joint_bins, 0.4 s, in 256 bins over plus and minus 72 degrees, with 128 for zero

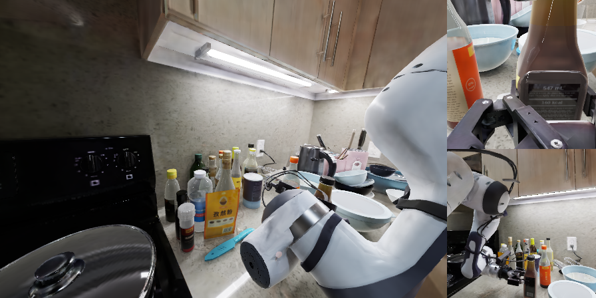R joints -16 43 37 -116 -91 74 -21, 545 -99 99, 11 -98 -14, -99 -10 -4, 64. Camera 378 394 393, 81 -54 -21, -55 -84 3

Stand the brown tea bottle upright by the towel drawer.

129 130 126 128 125 129 128 72
